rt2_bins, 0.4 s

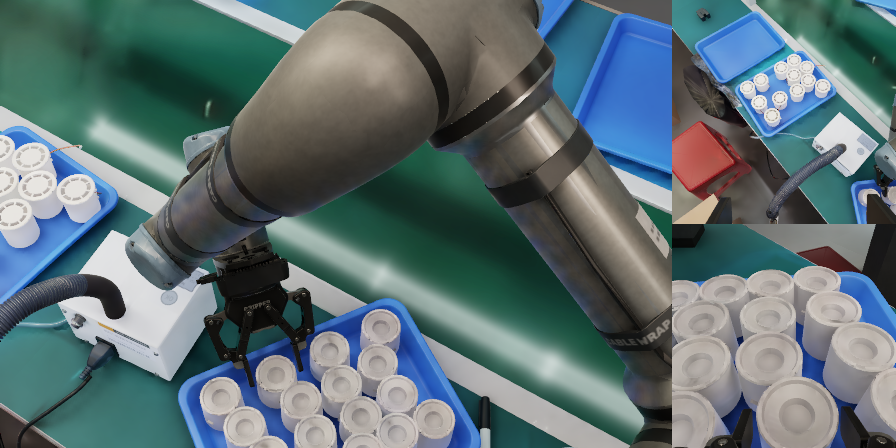R 393 -9 46, -76 0 -65, 0 100 0, 63. L 371 301 627, 47 3 -88, 1 -100 -3, 87. Camera -74 65 1057, 54 -18 -82, -32 -95 0

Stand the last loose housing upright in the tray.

0 137 130 177 128 128 128 65 128 128 128 128 128 128 1
